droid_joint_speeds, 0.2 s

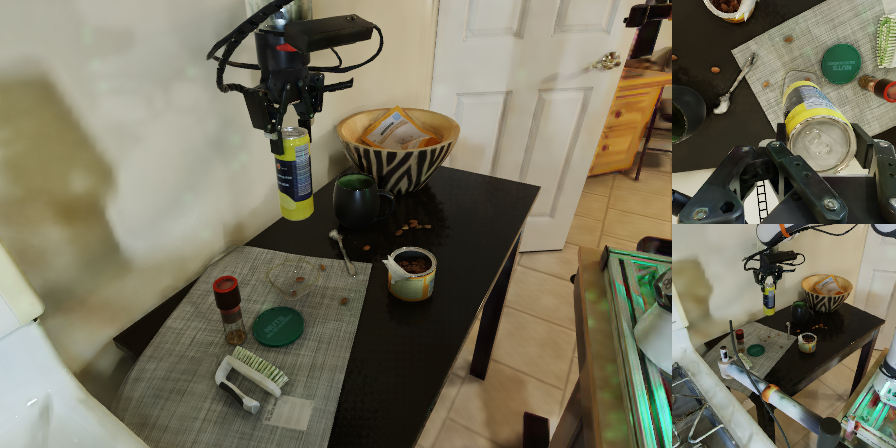R joints 17 11 -13 -105 5 115 17, 607 60 290, -2 3 -100, 26 96 3, 58. Camera 281 588 537, 37 -75 -54, -91 -41 -4

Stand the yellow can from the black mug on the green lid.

[0.08, 0.09, 0.08, 0.00, -0.02, 0.07, -0.07, 0.60]
